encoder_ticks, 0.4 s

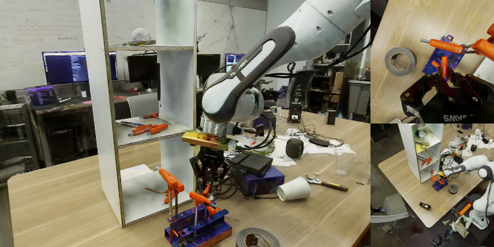R joints -43 31 40 -119 -14 138 65, 563 -5 194, -9 17 -98, 88 48 0, 14. Camera 80 428 596, 78 -56 -29, -58 -81 -1
1557,2398,2505,692,1887,3620,2789,14

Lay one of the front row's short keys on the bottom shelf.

1495,2295,2574,677,1975,3530,2734,0
